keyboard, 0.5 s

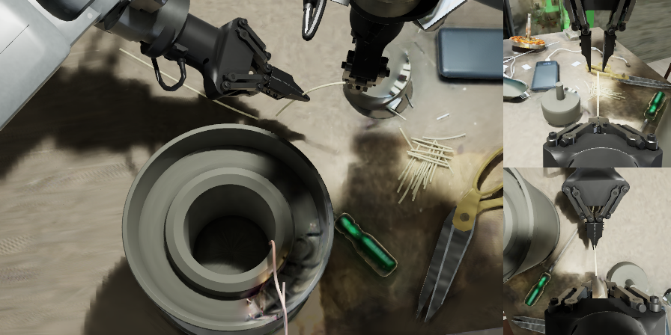R 112 732 335, 0 100 -2, 21 2 98, 19. L 58 792 343, 82 53 -21, -22 -4 -97, 1. Camera 871, 0 95 31, 100 0 0

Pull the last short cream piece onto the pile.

R> a25 f17 w3 L> x1
